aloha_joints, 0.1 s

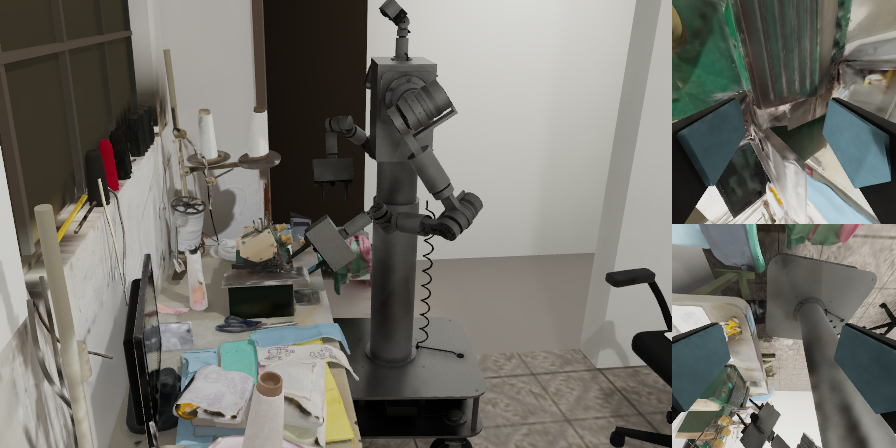R joints 106 -72 45 121 41 -103 -37, 221 -254 156, -5 34 -94, -99 -14 0, 81. L joints -56 -89 142 -104 80 59 18, 326 268 112, 81 10 -57, -58 2 -82, 60. Torso joints 135. Base. Camera 245 1915 841, -1 -94 -34, -100 1 0
[-0.979, -1.562, 2.473, -1.815, 1.392, 1.027, 0.309, 0.73, 1.857, -1.264, 0.793, 2.114, 0.717, -1.790, -0.653, 0.99, 0.135, 0.000, 0.000, 0.000]

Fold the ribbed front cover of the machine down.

[-0.987, -1.578, 2.469, -1.765, 1.440, 1.022, 0.241, 0.73, 1.857, -1.264, 0.793, 2.114, 0.717, -1.790, -0.653, 1.00, 0.135, 0.000, 0.000, 0.000]
